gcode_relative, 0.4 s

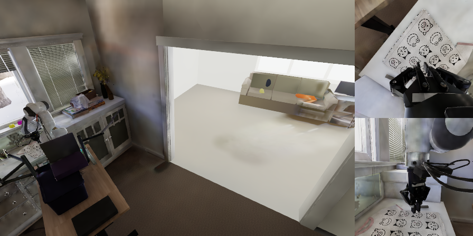R 401 166 98, 0 0 -100, 48 88 0, 20. Camera -2008 -5 1477, 63 -58 -52, -68 -73 0

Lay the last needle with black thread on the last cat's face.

G91 G1 X6.6 Y-84.8 Z72.2 A-0.3 B0.2 C5.7 S20.0
